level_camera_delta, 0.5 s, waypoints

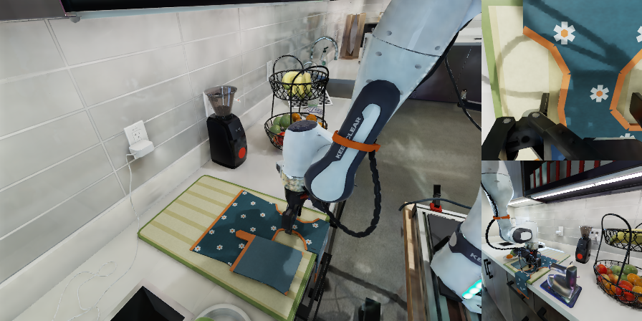R 127 586 515, -2 100 1, -51 0 -86, 81. Camera 603, -4 54 84, 100 7 0

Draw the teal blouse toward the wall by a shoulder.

R504501498499500498499
